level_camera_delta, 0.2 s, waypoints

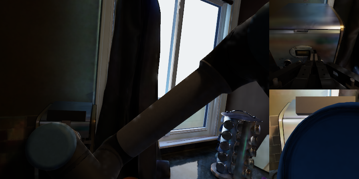R -183 236 535, -19 37 91, 98 0 21, 1. Camera 510, 1 9 100, 100 -9 0

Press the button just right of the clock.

R492508489500500501499
